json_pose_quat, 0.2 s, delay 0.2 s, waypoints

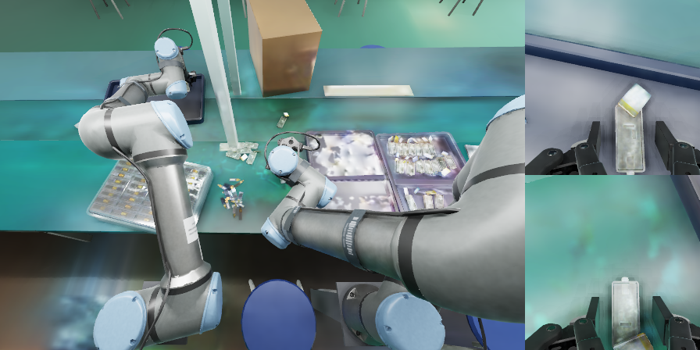R 468 -82 19, 37 -12 -92, -30 -95 0, 48. L 952 394 31, 45 15 -88, 32 -95 0, 50. Camera 77 -2 766, 45 1 -89, 0 -100 -1
{"right": {"position": [0.468, -0.082, 0.019], "rotation": [0.032, 0.969, -0.147, 0.198], "gripper": 0.048}, "left": {"position": [0.952, 0.394, 0.031], "rotation": [0.040, -0.957, -0.157, -0.242], "gripper": 0.050}}

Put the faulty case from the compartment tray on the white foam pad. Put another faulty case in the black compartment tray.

{"right": {"position": [0.470, -0.082, 0.017], "rotation": [0.033, 0.969, -0.147, 0.196], "gripper": 0.008}, "left": {"position": [0.953, 0.393, 0.029], "rotation": [0.039, -0.957, -0.158, -0.241], "gripper": 0.010}}
